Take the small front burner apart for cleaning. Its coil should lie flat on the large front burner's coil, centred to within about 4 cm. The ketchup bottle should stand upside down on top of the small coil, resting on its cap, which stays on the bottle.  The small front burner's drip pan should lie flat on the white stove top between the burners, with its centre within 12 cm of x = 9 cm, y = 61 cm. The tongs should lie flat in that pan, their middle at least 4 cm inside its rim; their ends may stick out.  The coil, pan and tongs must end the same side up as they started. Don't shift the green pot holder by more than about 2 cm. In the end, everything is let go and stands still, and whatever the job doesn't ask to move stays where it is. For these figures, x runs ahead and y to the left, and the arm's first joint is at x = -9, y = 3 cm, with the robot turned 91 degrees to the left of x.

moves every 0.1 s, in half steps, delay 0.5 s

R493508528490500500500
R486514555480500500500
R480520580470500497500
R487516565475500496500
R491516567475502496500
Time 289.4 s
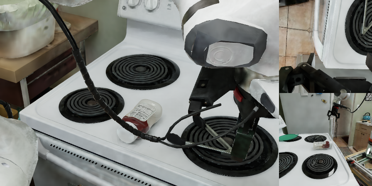C532 R552630409498597525536477590088e437536374

R495516564473504498500
R495520574469504496500
R500516560478502497500
R499520566486502498500
R501524567493504498500
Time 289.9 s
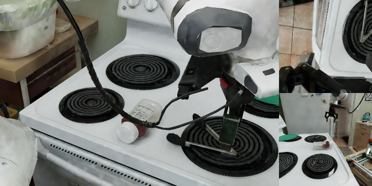C532 R548633419498599515535487593088e438536376

R499528571
R500524560
R499522556
R502518546
R502516543
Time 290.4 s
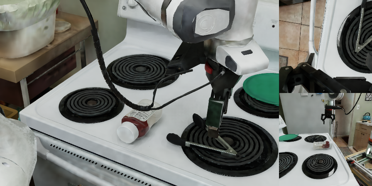C532 R544637431499600501535499594088e441536379

R504514539
R504512535
R504508529
R506506525
R507504522
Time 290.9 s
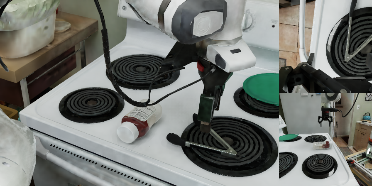C532 R542642442499600501536500593088e446536380

R507504522
R505506524
R506504518
R507502512
R509498508
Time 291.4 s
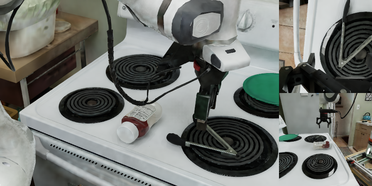C532 R541645447499600501536500593088e449536381

R509498506
R506498505
R504498505
hold
hold
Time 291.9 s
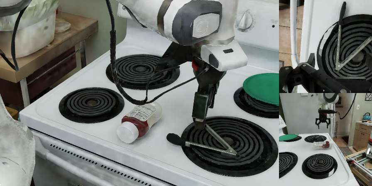C532 R540646449499600501536500593088e451536381

hold
hold
hold
R499530498500502500478
R499560498500502500478
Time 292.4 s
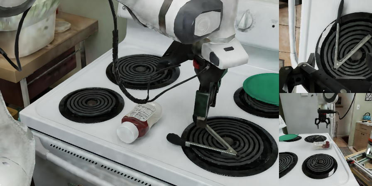C532 R542646450500600500537500593088e452537382

R499586498501502502481
R498600497500500503478
R496600495500500503487
R499584496500500500488
R499566496
R499548496
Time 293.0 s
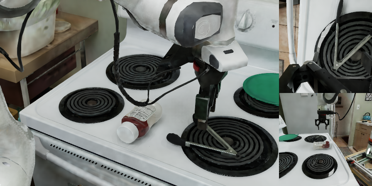C532 R542649451501600500537500593070e454537382

R498534494
R497522492
R497514492
R497508490500502500460
R497506490500502500460
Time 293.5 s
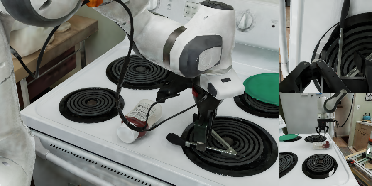C532 R542665451500600500537500593052e464539383

R497504490499500498460
R497504490499500498461
R497504490499500498471
R498502491500502500482
R498502491500502500490
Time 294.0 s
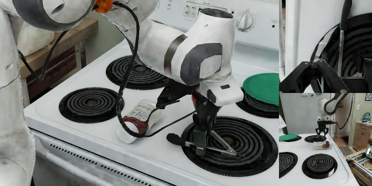C532 R542668451499600500537500593045e467539383

R498502491500500500490
R498502491500500500490
R497502492
R497502492
R495502494
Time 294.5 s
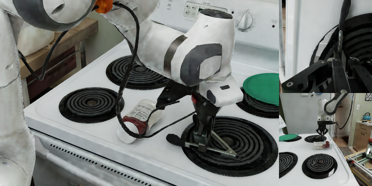C532 R542668451500600500537500593010e467539383

R496502495
R497486500
R500470503
R501442504
R499414506
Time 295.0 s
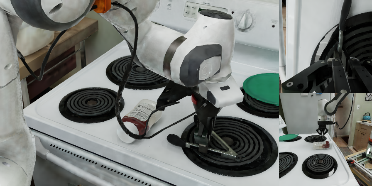C532 R542668450500600500538500593010e467539383

R499418508
R500432513
R500454513
R496472515
R498478517
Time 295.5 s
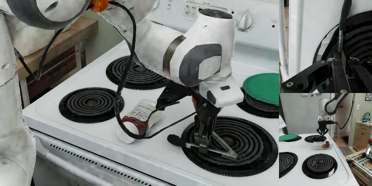C532 R542667449500600500538500592010e465539383

R498480517
R499480516
R501484514
R500490510
R499496506
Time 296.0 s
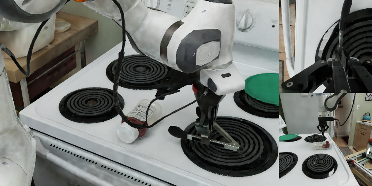C532 R542660448502600499538500592010e459538382

hold
R499504498
R500504497
R500504497
R500504497
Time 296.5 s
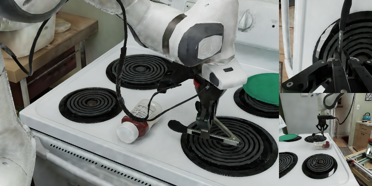C532 R542657451500600500537500593010e459538382

R500504497
R500504497
R500504497
R499504498
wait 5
R504500532499498498490
R506500561499494498490
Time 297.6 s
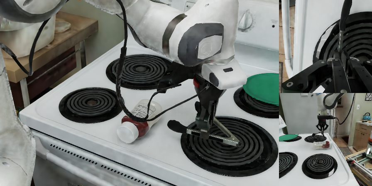C532 R542657450499600500537500593010e460538382

R509500588499492498490
R514500602499490498490
R518502607499490498490
R521504604498492501490
R521504604497492502490
R521504604496492501490
R522504606497492500490
R522506606497492500490
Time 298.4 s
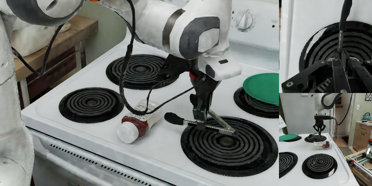C532 R541657461500600501532499595010e465539384

R522506606497492500490
R524508605497492500490
R525510604496494498490
R528512604496494498490
R528512604496494498490
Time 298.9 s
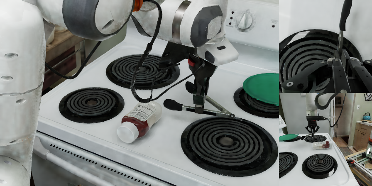C532 R542658480500600501525499597010e478545389

R528514604496494498490
R529514606496494498490
R531516597498496497490
R531526587498498497490
R531536574498498497490
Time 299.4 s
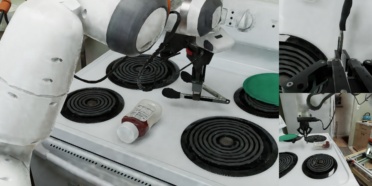C532 R542660498499600501518499598010e488553397

R530540550
R529538528
R527530512496504495490
R526520505496504495490
R524512502498504494490
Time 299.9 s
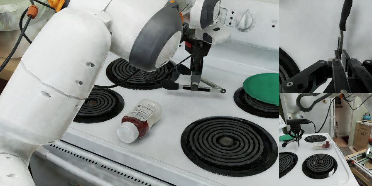C532 R542663515498600501512499599010e495565408

R521512502497504492491
R520514500497504492491
R520516500497504492491
R520516500497504492540
R520516500497504492540
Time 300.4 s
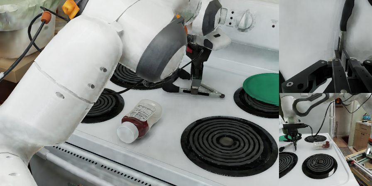C532 R543670520497600501511499599010e497571413

R520516500497504492540
R518510501498504494530
R515502504499504496520
R500500500500500500510
R500500500
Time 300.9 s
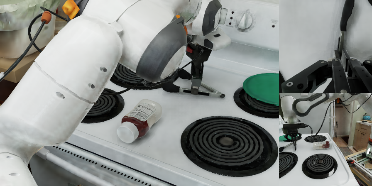C532 R543670520497600501511499599015e497572413

hold
hold
R500462500
R498426501500502497500
R494412499500490497508
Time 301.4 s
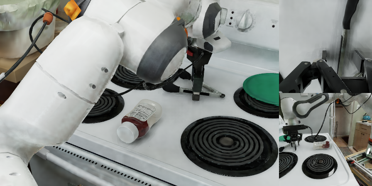C532 R544672519498600499511501599050e497573414

R486406495499478498508
R478420491498462501516
R477436490498454504509
R476448488498448504517
R479454488498448504510
R479454488498446504518
R480452487498446504510
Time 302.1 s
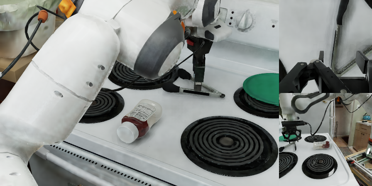C532 R545663521501600501506499600059e496570414

R485460486498460504508
R491470484497476502500
R495480484498486501500
R496484485498492501500
R496484485498494501500
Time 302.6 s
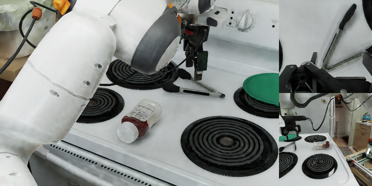C532 R542656522501600501476500597084e494568413

R496484485
R496486485
R498490487
R496496491
R495500494
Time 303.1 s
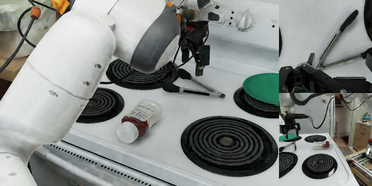C532 R540653522500600501464499593088e494567412

R495504496
R497504500
hold
hold
hold
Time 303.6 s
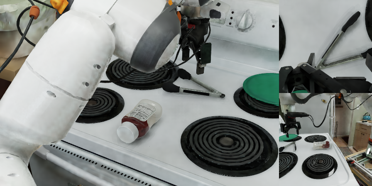C532 R541651521500600500462500593088e494566411

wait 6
R472504506501486502500
R442508509503472500500
R436510508503470500500
R421512505502464499500
R416512501502458499500
R430510497500462497500
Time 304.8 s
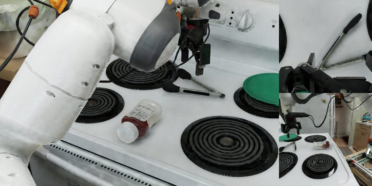C532 R540652520500600499462501592088e494565410

R428512497500460497500
R423512498500458497500
R436510498500462497500
R430512500502460496500
R426512501502456496500
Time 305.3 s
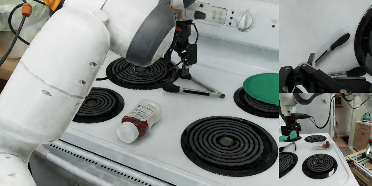C532 R527654523499600500445499583088e491563410

R438510501504462495500
R434510502504460495500
R430510503504456495500
R442508503502462493500
R436510505502458493500
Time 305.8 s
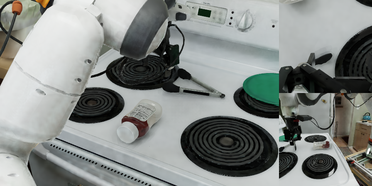C532 R512656523498600500427499568088e488560409

R430510507504456492500
R442508509504460492500
R436510508504458492500
R430510510504454492500
R443508511504460492500
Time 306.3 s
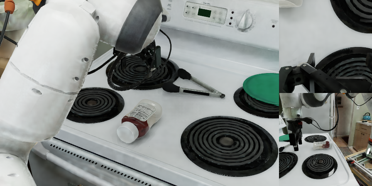C532 R498658524497600500413497550088e485558409

R437508513504458492500
R431510515505456494500
R444508515505462494500
R435512517505458494500
R429514519505452494500
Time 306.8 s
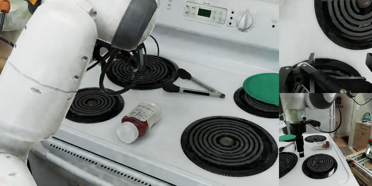C532 R484661524497600500404497527088e483557409

R444512519506460495500
R460528520505472496500
R477544520506482498500
R493550520506488498500
R498554521506492498500
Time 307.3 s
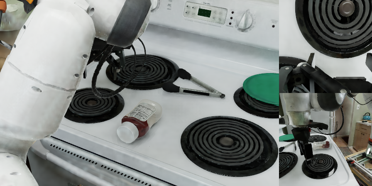C532 R470663524498600500400498504088e481557411

R503546520504494499500
R501536522505496496500
R501526522505496496500
R501522522505496496500
R501518522505496496500
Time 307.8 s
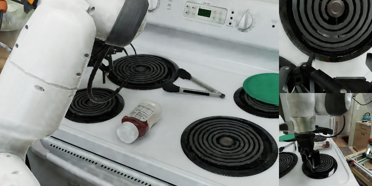C532 R463667524499600500400499491088e480557413

R501516522505498496500
R502514516505498496500
R504512512505498496500
R506512505505498496500
R508512501505498496500
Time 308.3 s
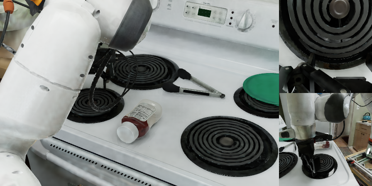C532 R463673524498600500401498490088e482560415

R511512494505498496500
R512512489505498496500
R514512485
R516512478
R514512479
R514512479
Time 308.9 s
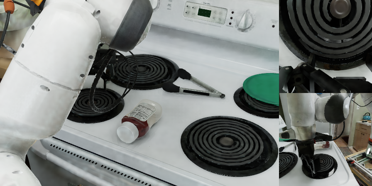C532 R463674524498600501401498490088e482560415

R513512478496498495500
R513512478496498495500
R513512478496498495500
R513512478496498495500
R513512478496498495500
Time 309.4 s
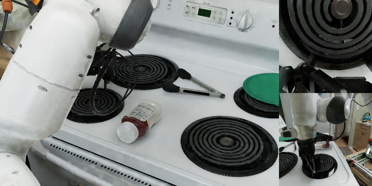C532 R464674524497600504401498490088e482559414

R513512478496498495500
R513512478496498495500
R513512478495498494500
R513512478494498495500
R512512479494498495500
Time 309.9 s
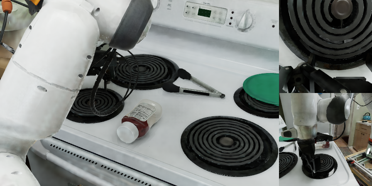C532 R464674524497600504401498490088e482559413

R512512479494498495500
R526518465488498491500
R538522451480498487500
R549526438476500485500
R556530425474500485500
R553530428474502485500
R549530428476502485500
R500500500500500500500
hold
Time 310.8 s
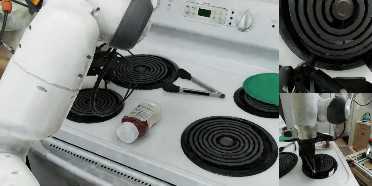C532 R464674524498600504401498489088e482559413

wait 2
R516512475492502496500
R530522450484502492500
R532524446483504490500
R535530424477504490500
R538536401470504487500
R534536389468504487500
R532534376464504485500
R538522374462504483500
R541508372463504480500
R545498374464504479500
R548488374463504478500
R551486374463504478500
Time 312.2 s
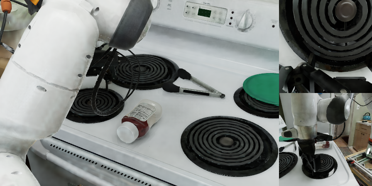C532 R465674523499600503401499488088e482559413

R551484374463504478500
R558486391468500481500
R566490405474496485500
R547500417477488492500
R527510427479478498500
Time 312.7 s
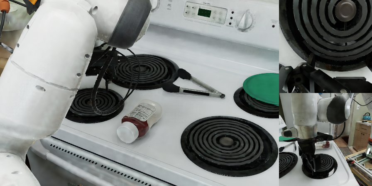C532 R465674523499600503401500488088e481558413

R513512435481472502500
R502510443484470502500
R495508464490476503500
R490504483494484505500
R504502495494502502500
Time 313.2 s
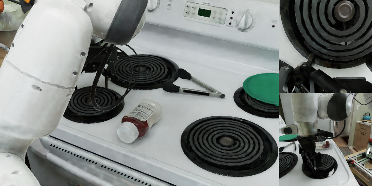C532 R464671523499600503401500487088e480556412

R514500505494518502500
R515492524497530502500
R515488536498536501500
R512486543498540501500
R509486548498540501500
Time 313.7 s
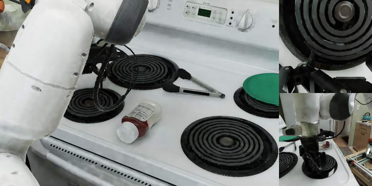C532 R461671520496600501403497474088e480556411

R500494540498530501500
R494504532498518501500
R487510522497510502500
R486510518498506504500
R478506507500506503500
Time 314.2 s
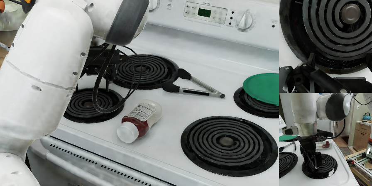C532 R466672521497600500400497492088e480557412

R471502494500508503500
R466498488500510503500
R467494482501510502500
R468494477501512502500
R472494466500512500500
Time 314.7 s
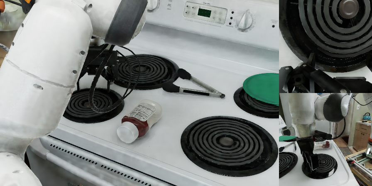C532 R466673522497600500400497501088e480557413

R476494455497514500500
R482496446496514501500
R486482445493512488492
R489466446490510477492
R467458440490508467481
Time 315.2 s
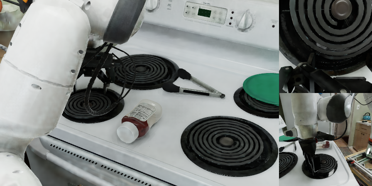C532 R463674521496600501400496505088e479556413

R453456430490506460488
R445458434494502459490
R456460451498500464500
R466468461500500467489
R477476472500500470488
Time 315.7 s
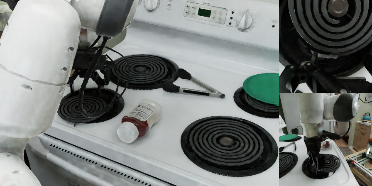C532 R461672516499600501401499511078e474552409

R479484478501500474489
R479486486502500479500
R480486493501500482500
R483484498502500483500
R483484500502498483500
